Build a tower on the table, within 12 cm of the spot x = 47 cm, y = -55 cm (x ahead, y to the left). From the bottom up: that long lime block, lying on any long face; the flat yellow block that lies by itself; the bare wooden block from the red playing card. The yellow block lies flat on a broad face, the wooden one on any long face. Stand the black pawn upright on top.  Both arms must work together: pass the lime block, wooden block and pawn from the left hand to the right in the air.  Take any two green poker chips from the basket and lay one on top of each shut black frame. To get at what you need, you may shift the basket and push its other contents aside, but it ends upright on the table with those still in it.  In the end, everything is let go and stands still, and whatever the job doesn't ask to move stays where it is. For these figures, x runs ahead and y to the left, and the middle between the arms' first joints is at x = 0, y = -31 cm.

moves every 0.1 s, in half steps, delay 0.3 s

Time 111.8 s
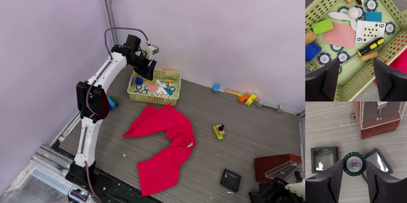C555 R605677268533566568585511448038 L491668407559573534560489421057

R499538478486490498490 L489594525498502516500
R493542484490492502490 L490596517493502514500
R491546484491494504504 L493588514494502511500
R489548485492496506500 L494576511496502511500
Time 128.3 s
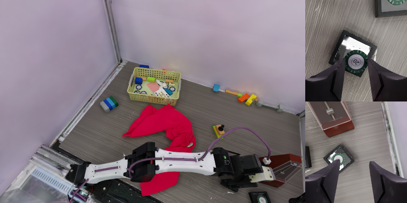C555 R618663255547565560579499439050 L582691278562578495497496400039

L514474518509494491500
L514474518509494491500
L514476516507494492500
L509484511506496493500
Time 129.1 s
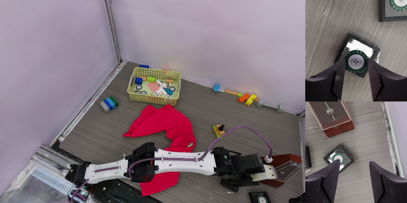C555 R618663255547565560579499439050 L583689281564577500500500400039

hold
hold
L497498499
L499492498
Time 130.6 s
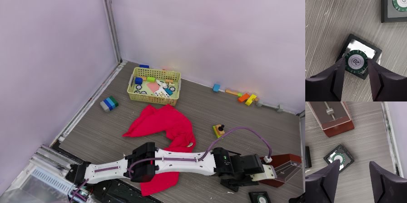C555 R618663255547565560579499439050 L584690281565576501501500400039

L508510499499500494500
L513504499500500491500
L511502500499500494500
L504504500
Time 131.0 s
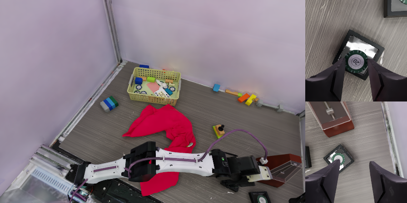C555 R618663255547565560579499439050 L582694281564576500501500400039

L506500499
L504500500
hold
hold
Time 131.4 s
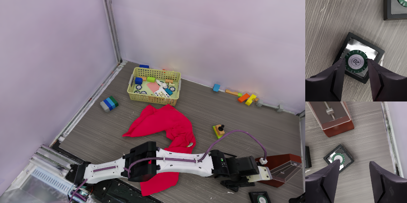C555 R618663255547565560579499439050 L583694281566575500501500400039

hold
L500502500500500500514
L500502500500500500513
L500504500500500500511
hold
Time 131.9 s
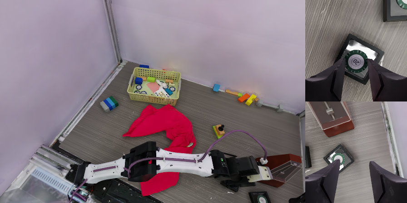C555 R618663255547565560579499439050 L584694281567574500501500400045

L497504499
hold
hold
L498486501
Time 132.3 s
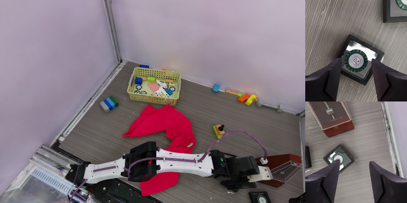C555 R618663255547565560579499439050 L584694281567574500501500400051

L496472500
L491438500
L488404499
L487380499
L487366499
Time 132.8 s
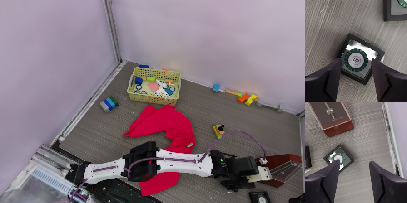C555 R618663255547565560579499439050 L583694281566575500501500400051

L470396500
L450436501501500508500
L423482499500500515500
L410494499500500515500
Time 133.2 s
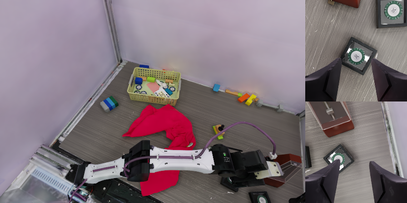C555 R618663255547565560579499439050 L585673281572570500501500400051

L408484500500500509500
L421462500
L430454501500500491500
L435460501500500491500
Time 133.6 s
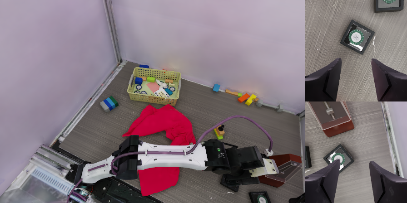C555 R618663255547565560579499439050 L570671281564577500501500400051

L456474500499500494500
L465484500
L471494500
L465504500
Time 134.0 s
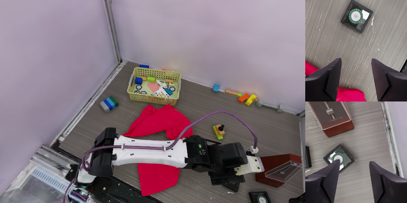C555 R618663255547565560579499439050 L558663281567574500501500400051

L467500499
L480498500
L485498500
L487504499
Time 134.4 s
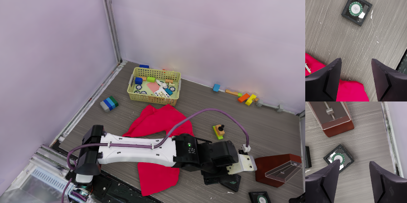C555 R618663255547565560579499439050 L552661281567574500500500400051

L485508500
L485506500
L485502500
L489504500
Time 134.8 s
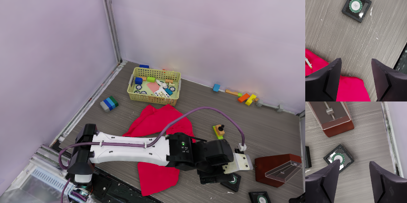C555 R618663255547565560579499439050 L549660281568573500500500400051

L491508500
L494510501
L496514500
L498514501
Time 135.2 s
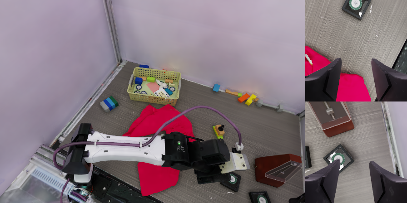C555 R618663255547565560579499439050 L548658281569573500500500400051

L498512501
L500512500
L500510500
L500510500
L500510500
